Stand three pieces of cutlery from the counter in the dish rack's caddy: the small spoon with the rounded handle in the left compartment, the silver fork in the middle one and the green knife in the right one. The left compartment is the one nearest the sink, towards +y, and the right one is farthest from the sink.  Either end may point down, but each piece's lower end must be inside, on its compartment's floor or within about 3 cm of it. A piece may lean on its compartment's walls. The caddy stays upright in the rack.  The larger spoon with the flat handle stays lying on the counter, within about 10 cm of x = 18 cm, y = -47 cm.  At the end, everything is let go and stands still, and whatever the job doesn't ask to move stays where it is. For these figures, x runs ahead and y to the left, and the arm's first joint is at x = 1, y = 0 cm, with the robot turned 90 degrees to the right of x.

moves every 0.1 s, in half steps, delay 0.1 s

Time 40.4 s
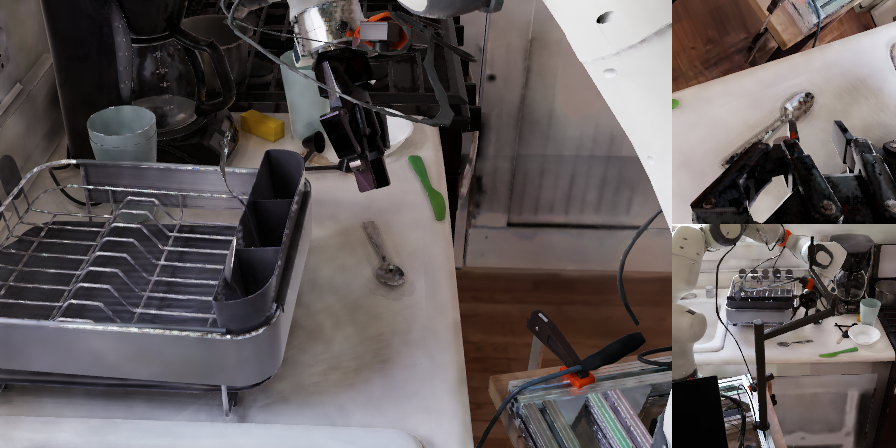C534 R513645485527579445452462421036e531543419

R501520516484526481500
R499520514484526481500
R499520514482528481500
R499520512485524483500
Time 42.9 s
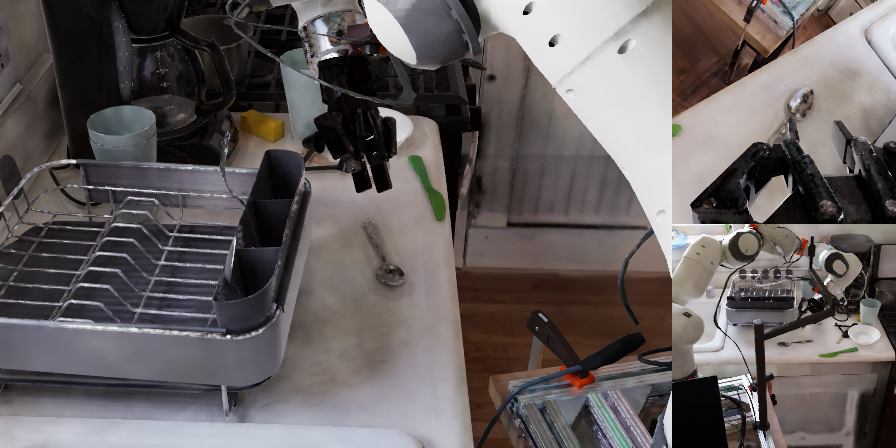C534 R512648488523569432434460437036e528559430

R504508502e429568464
R504514504502494498500e431586470
R505516508502494498500e438598475
R505512510e448604482
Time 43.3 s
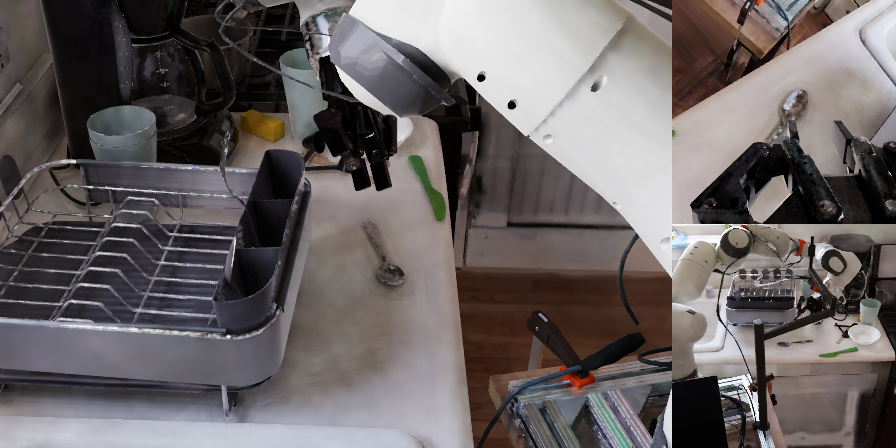C534 R513648487523570432434460437036e520567425

R503506512e459606489
R501500510e469606495
R499496508e480604500
R499492506e488580501
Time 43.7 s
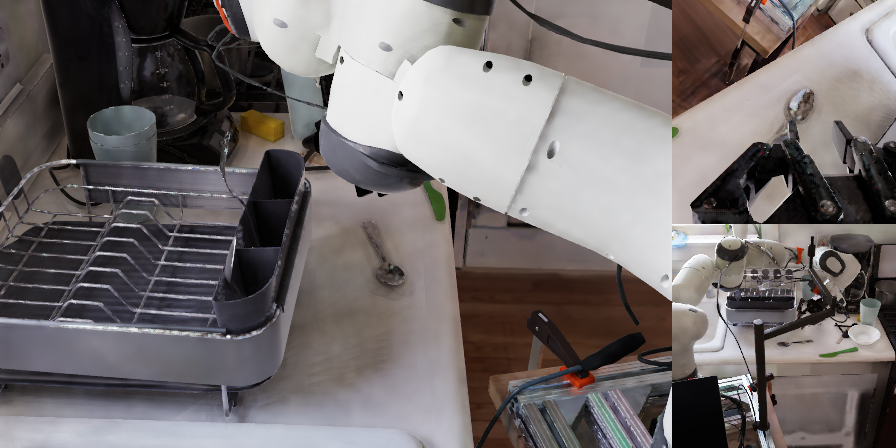C534 R513649488524569432434460436036e514581423

R498492504
R498490502
R494486499
R490484499501504506500
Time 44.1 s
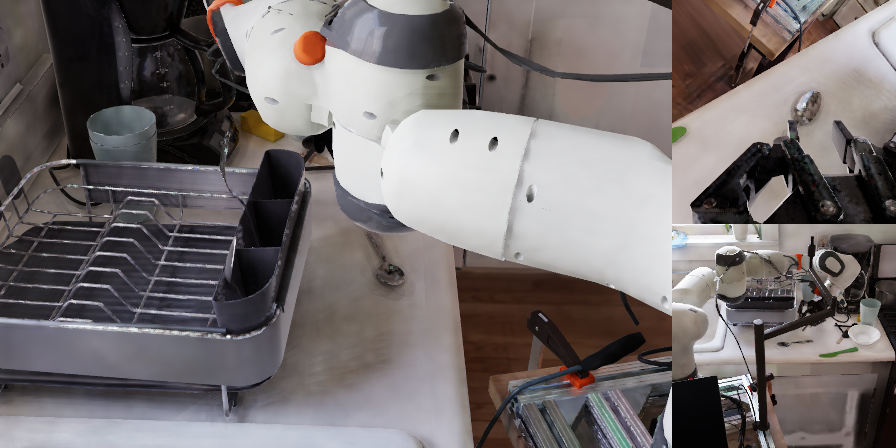C534 R514650489527569433435462434036e513589423

R490486499501504506500
R494492497
R496498496
R498498496
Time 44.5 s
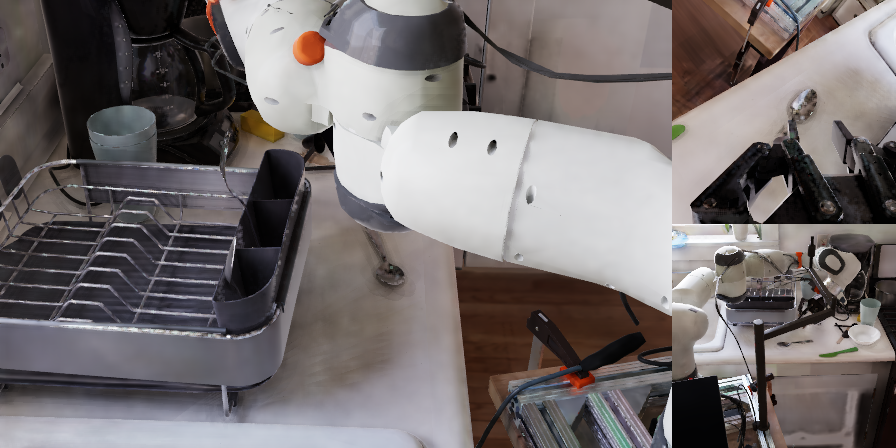C534 R513649489526570433435461435036e513589423

R498498496
R496498496
R496500496
R496500496
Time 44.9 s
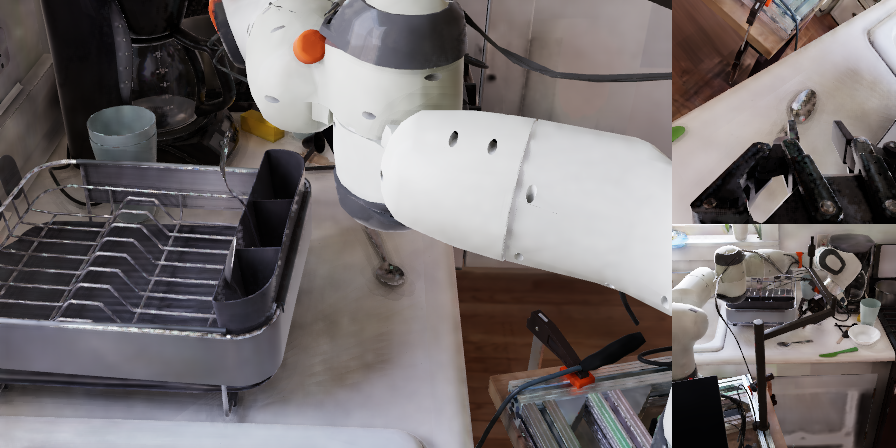C534 R513648489525570433435461435036e513588423

R496502496
hold
hold
hold
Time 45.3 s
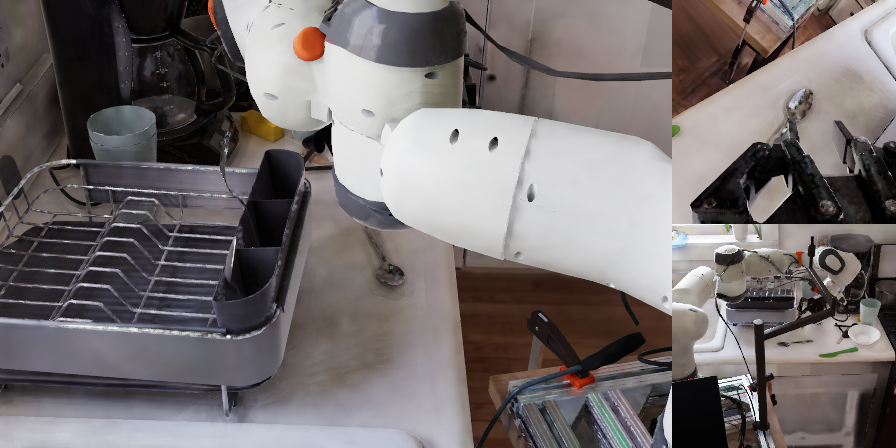C534 R513648488524570432435460435036e513588423

hold
R502500504
R502500504
R509508517508506499500
R517514533514514499500
R525526556526524498500
R526536574532532497500e504484506
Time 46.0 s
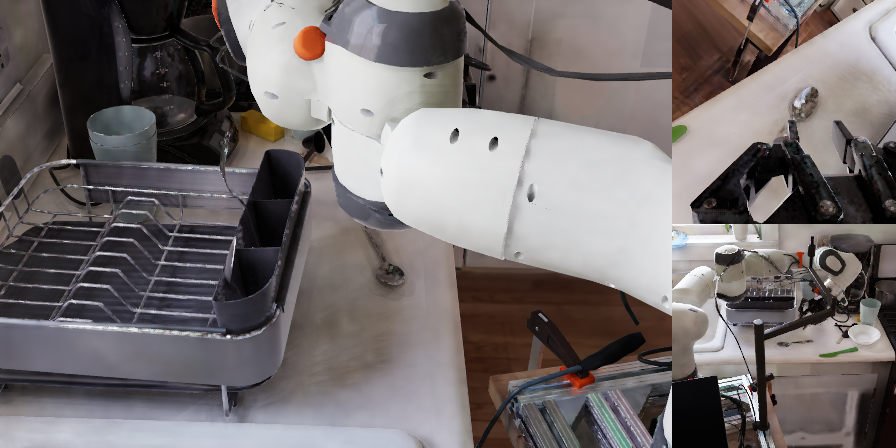C534 R515650491522573435432463436036e513588423

R519528561526526498500e506478505
R518528565526528498500
R516528571528530494500
R513522563526528494500
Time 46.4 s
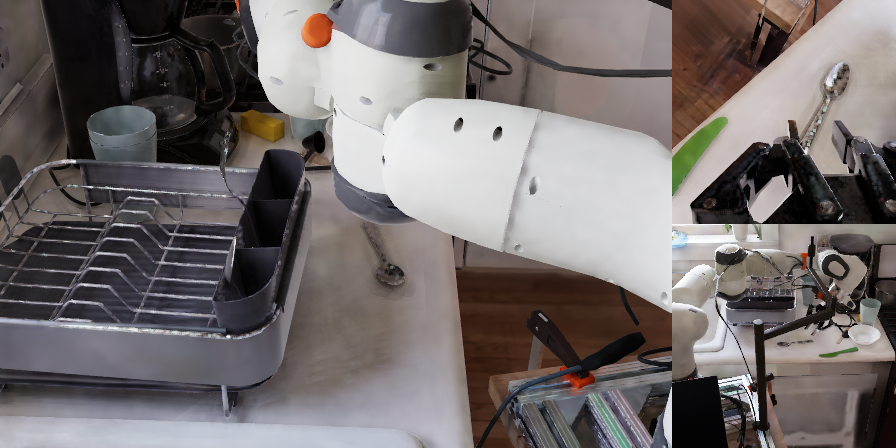C534 R519655501516581444424474441036e514586424

R516526571525530492500e513490517
R521532579527534492500e516492521
R516528571524528494500
R522522574524532494500
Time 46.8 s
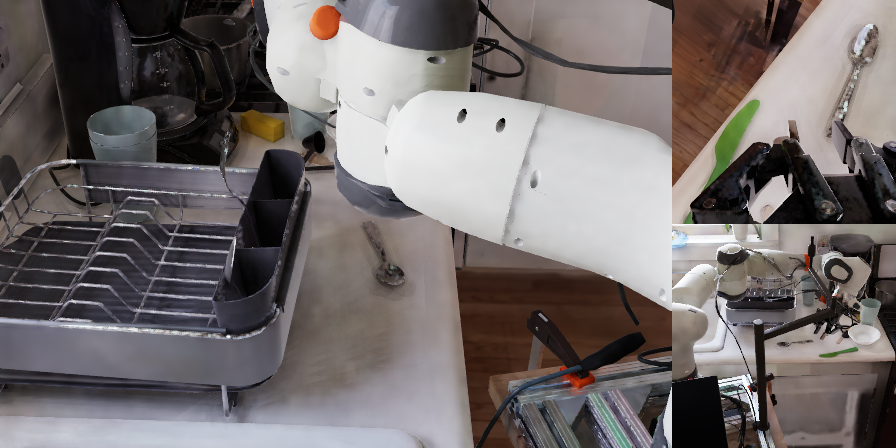C534 R522659510513587453415485449036e515586426

R525520582526536494500
R522518572522530494500
R526516570522530494500e520490522
R528516566522528494500e518490519
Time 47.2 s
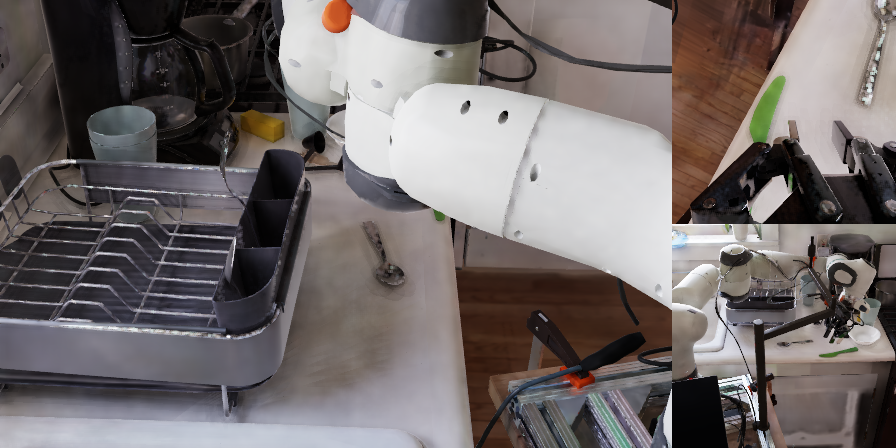C534 R526662520509592462408493461036e517586428

R525514560520526496500
R522506548516522497500
R521500540514520499500
R517500537512518499500
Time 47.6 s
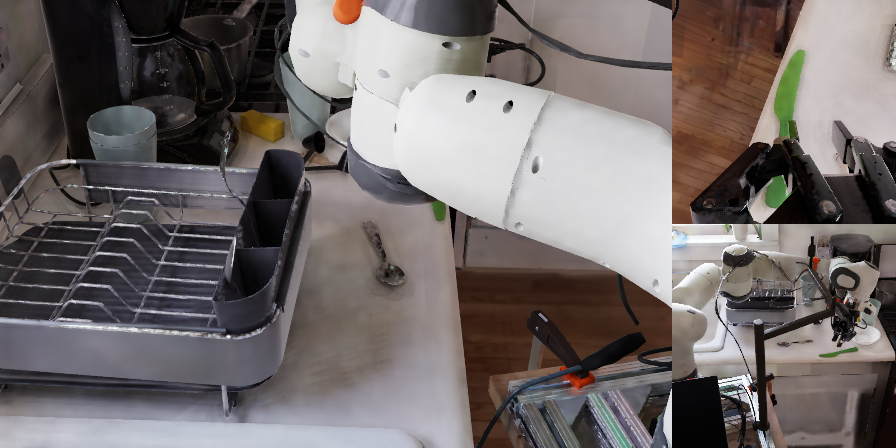C534 R529663527508595469404498470036e518585430

R515502533510516501500
R513502531510514501500e511484509
R513502531510512501500e511484509
R514500527508512501500
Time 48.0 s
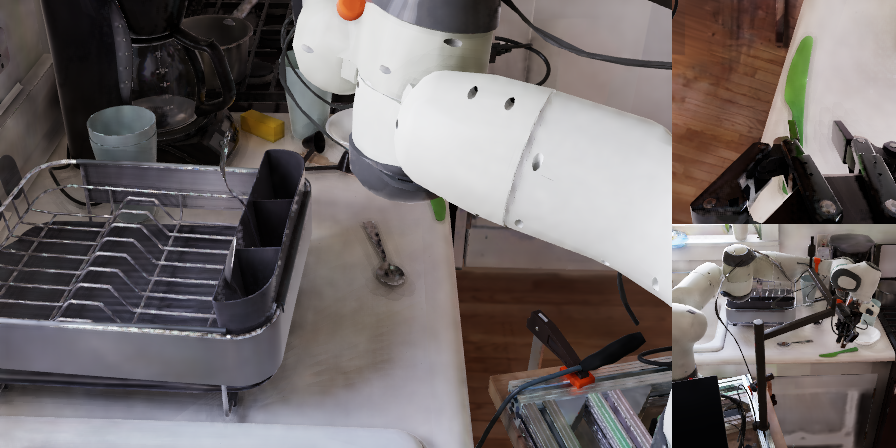C534 R530664530506596473403499477036e519584430

R518496525508512499500
R518496521506508499500
R513498517504506498500
R511500511
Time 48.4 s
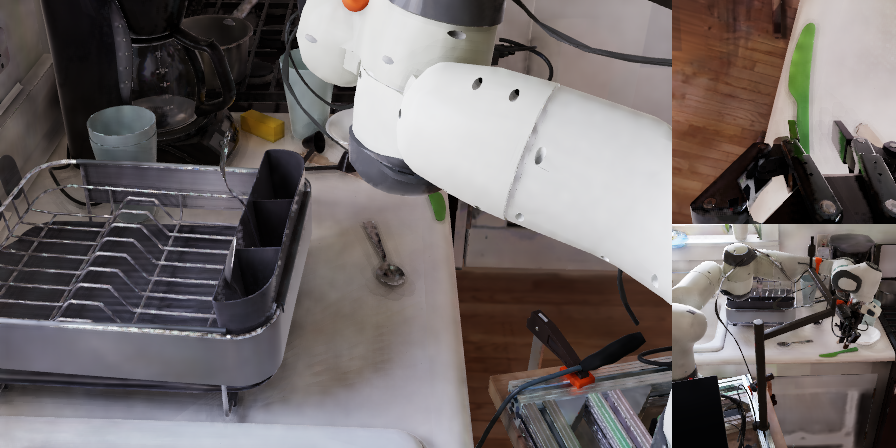C534 R531664532504597476402499480036e519583430

R509500511
R509500511
R509498511
R509498509
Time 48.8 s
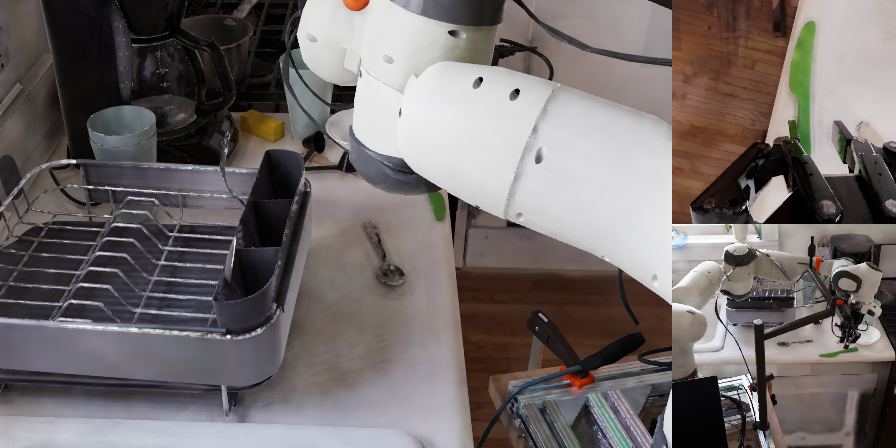C534 R532664533504597476402500481036e519583431

R506498505
R502498504
hold
hold
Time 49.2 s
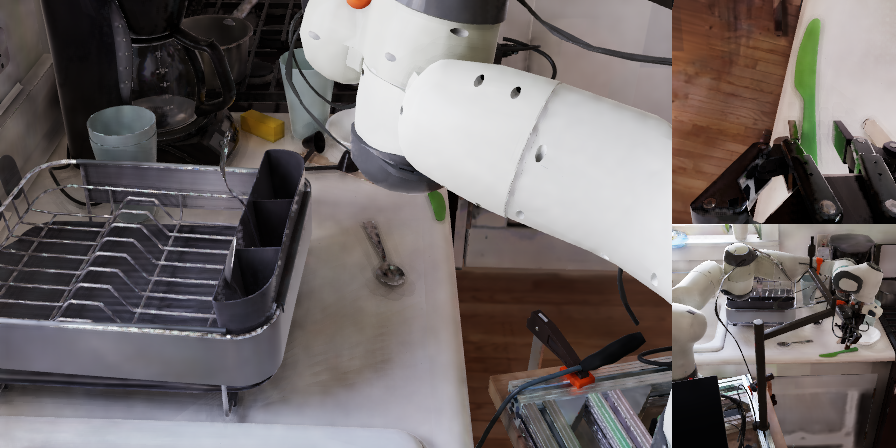C534 R533664533505597476402500482036e520583431

hold
hold
hold
hold
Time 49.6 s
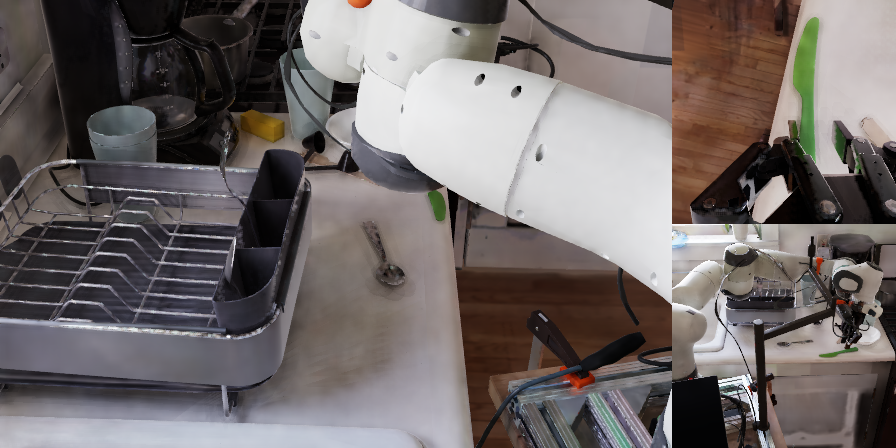C534 R532664534505597476402500482036e520583431

hold
R502512504508500501500
R504524506514498503500
R504532504512498503500
R500534496510498505500
R499528492506496503500
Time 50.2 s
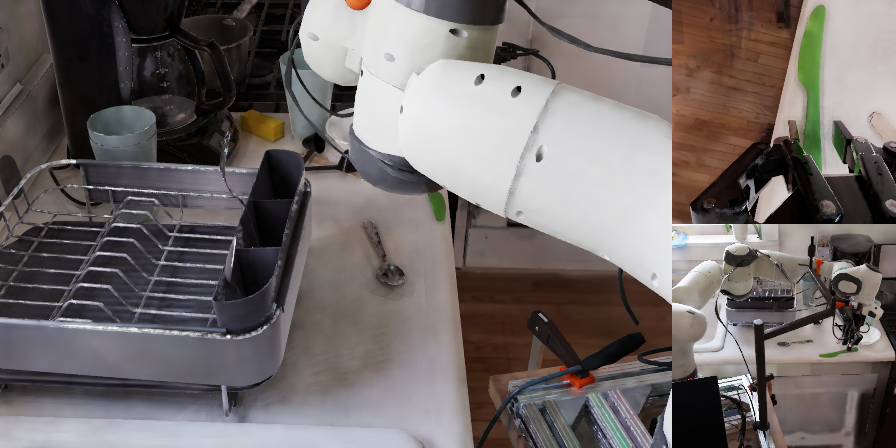C534 R533667535504598480402501482036e519583431

R501524494506496503500
R502522496504496502500e489500487
R504522496504496502500e491498489
R504522496504496502500
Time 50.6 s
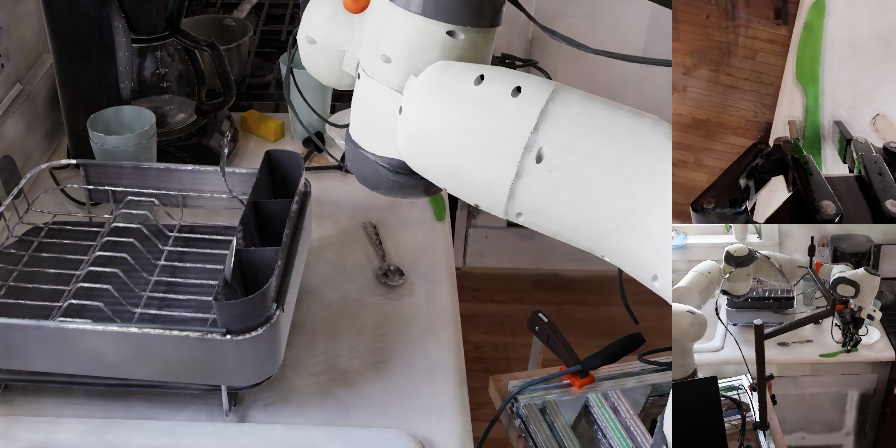C534 R532670535504598481402501483036e519584430

R505516494
R505516494
R507516491
R507516491
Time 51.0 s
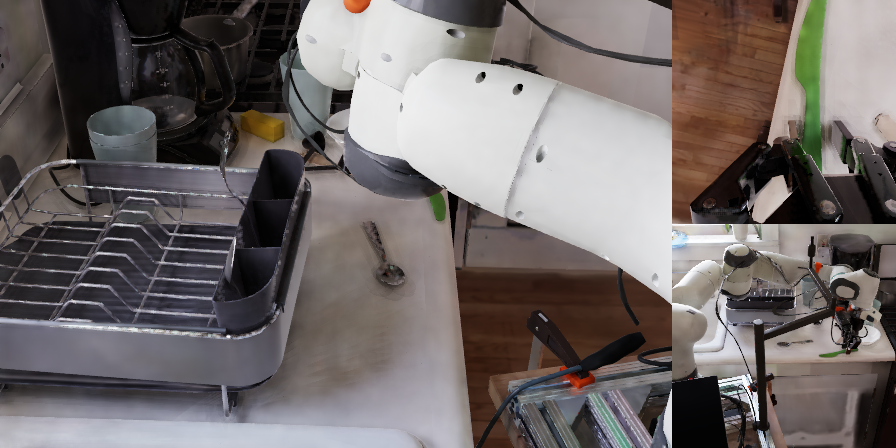C534 R532670535503598482401500483036e519584430

R507516493
R507516493
R507516493
R507516493
R507516493
R507516491
R507516491
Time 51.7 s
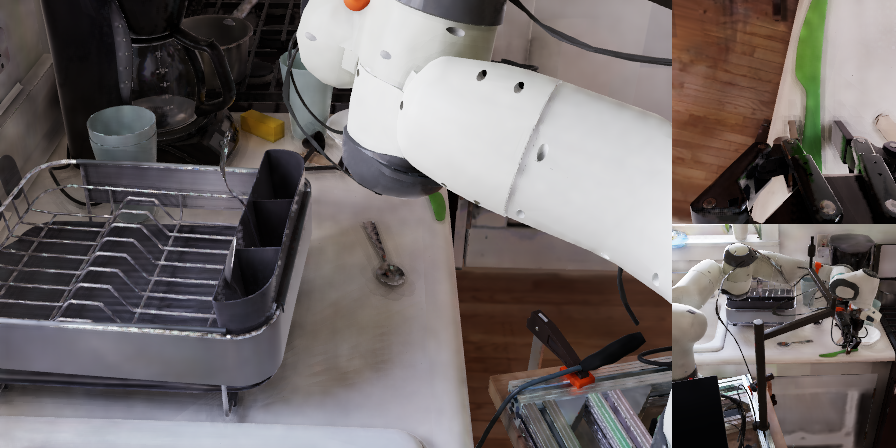C534 R532670535503598482402500482036e519583430

R507516491
R507516491
R507516491
R507516491
R507516491500498500464
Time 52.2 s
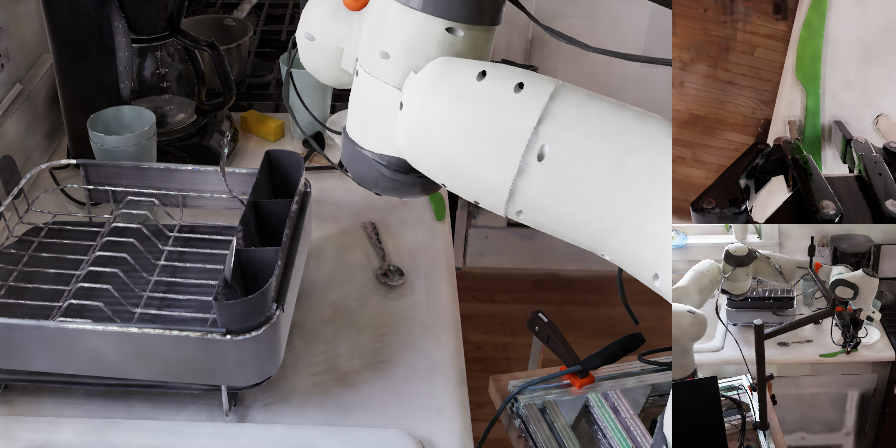C534 R532670535503598483402500482036e518583429

R507516491500498500464
R507516491500498498466
R513518493500498498477
R516518495500498498484
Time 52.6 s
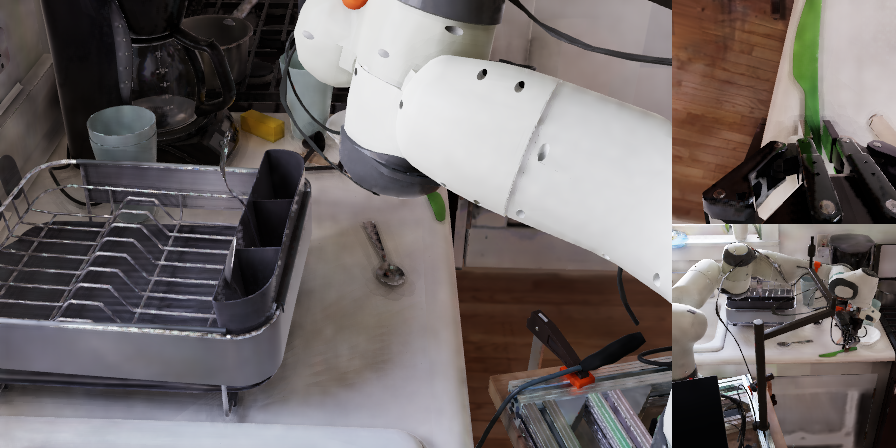C534 R531670535502599483402499481016e518583429

R516518495500498498484
R516518495500500498484
R516518495
R516518495
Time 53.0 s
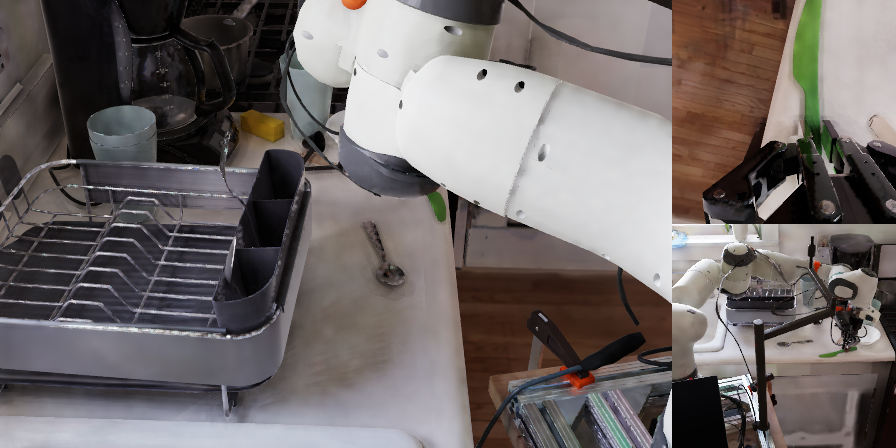C534 R531670535503599483402499481016e518583428

R516518495
R516518495
R516504495499500494490
R516490495499500490490
R509474493502500480490
R501456494503500470490
R496456496506502471490
R492460503506502479490
R497468506505504486490
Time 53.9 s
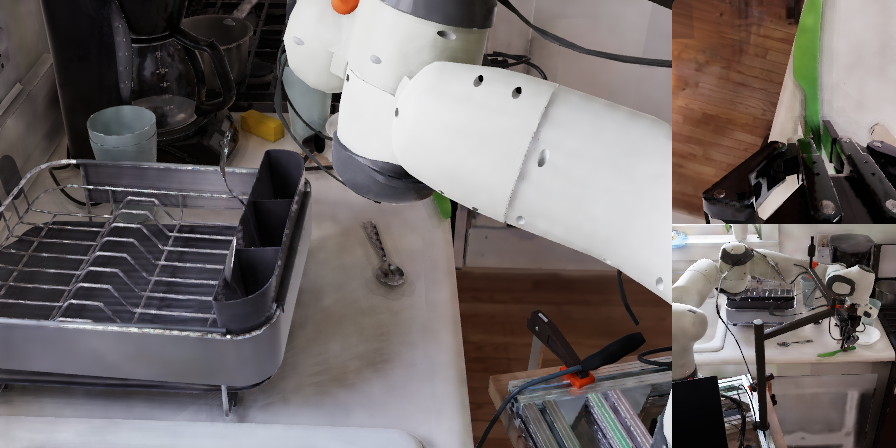C534 R531668533512598484403508479016e516583426

R505474510503504490490
R509476511503504492490
R507476511503504494490
R501478508501504494490
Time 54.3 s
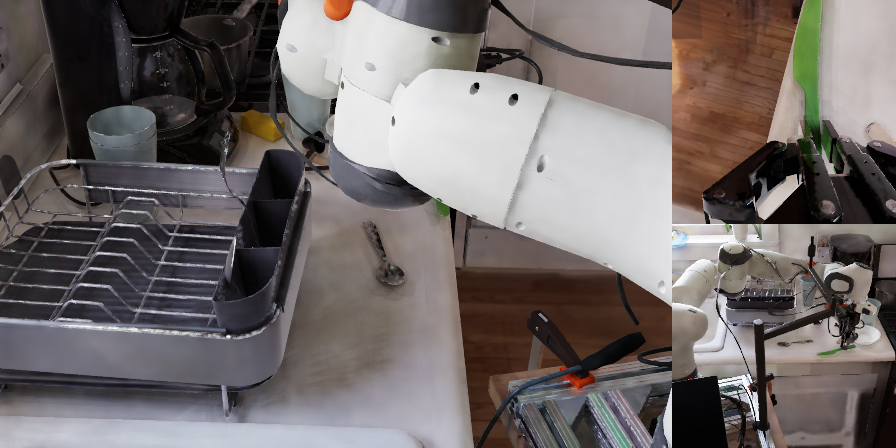C534 R532667534515598485403511480016e515583425

R496486502
R492494497
R496500494
R498502496
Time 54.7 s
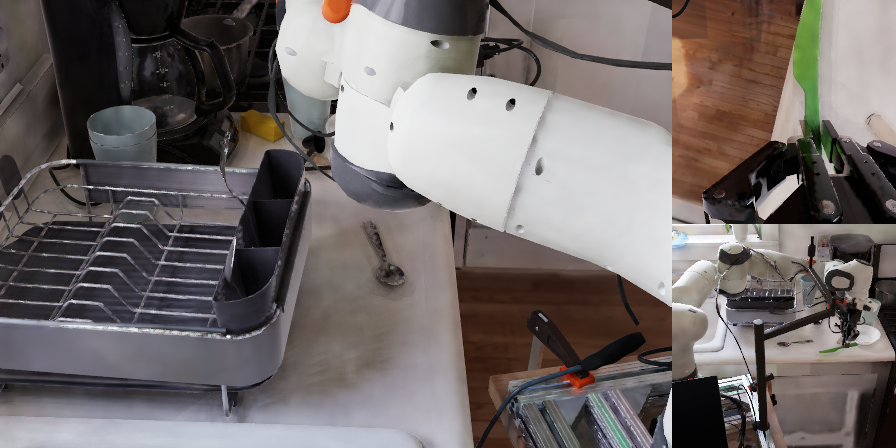C534 R531665535516598485403513481016e515584425

hold
hold
hold
hold
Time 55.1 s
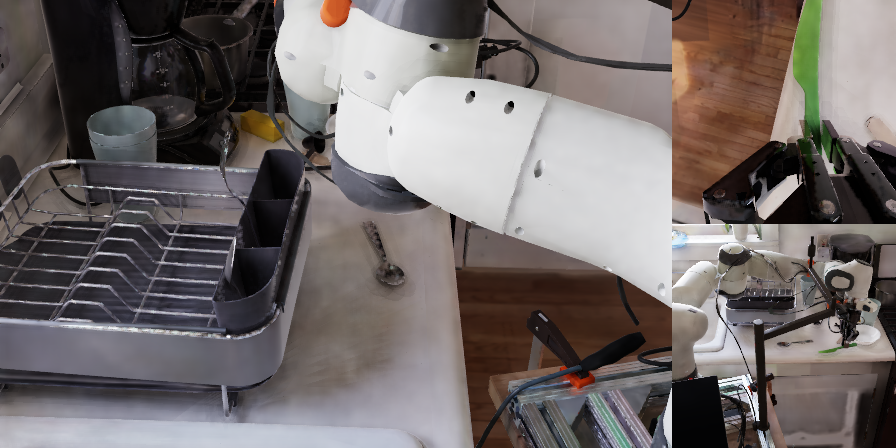C534 R531665534517597485403514481016e514584424

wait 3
R480478496504496500490
R461456491508490499490
R430428478516480495490
R405408464523472492490
R397406450530464493490
R403410444536460495490
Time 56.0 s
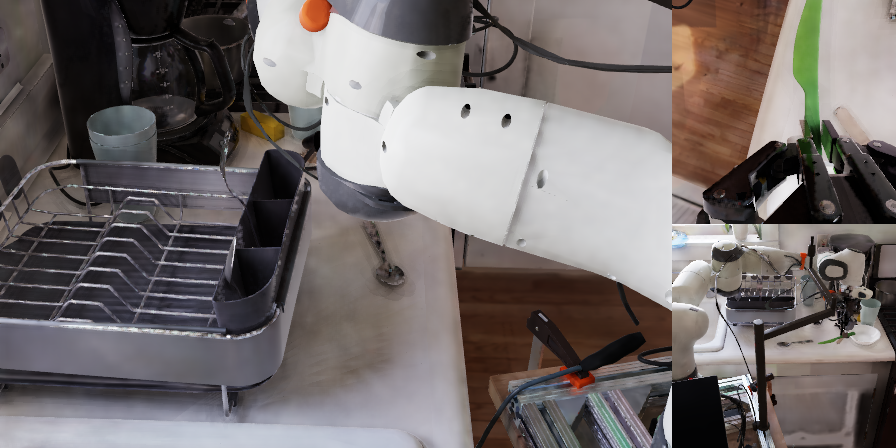C534 R519653532522597496406520473016e509582415

R423424442538456497490
R441434443540456499490
R455442444540456503490e470478332
R463446447541456505490e482480337
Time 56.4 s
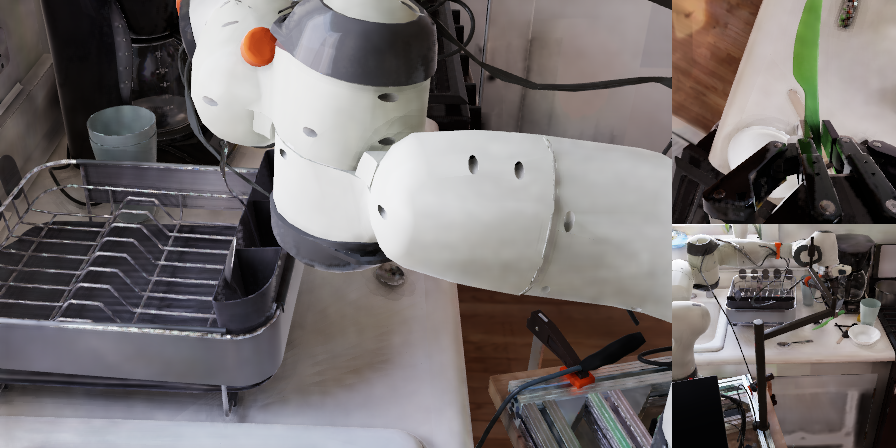C534 R504641525524595519414530459016e502581393

R467450447541456509490
R469450444539456513490
R473450444539456515490
R477448444539456515490
